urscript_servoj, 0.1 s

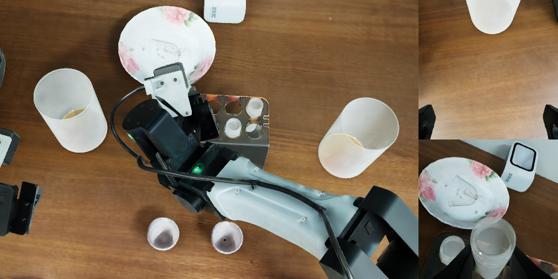R joints 50 100 60 -2 44 12, 369 18 160, 88 -1 -48, 15 -94 29, 29. L joints 18 47 51 -67 15 28, 193 269 195, 48 -11 -87, -23 -97 0, 87. Camera 4 3 856, 38 -4 -92, 1 -100 4
servoj([0.8709, 1.7417, 1.0438, -0.0300, 0.7665, 0.2106]) # right
rq_move(182) # right
servoj([0.3117, 0.8250, 0.8853, -1.1721, 0.2638, 0.4824]) # left
rq_move(30) # left

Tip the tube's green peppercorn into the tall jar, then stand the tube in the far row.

servoj([0.8741, 1.7484, 1.0318, -0.0138, 0.7718, 0.2184]) # right
rq_move(193) # right
rq_move(27) # left
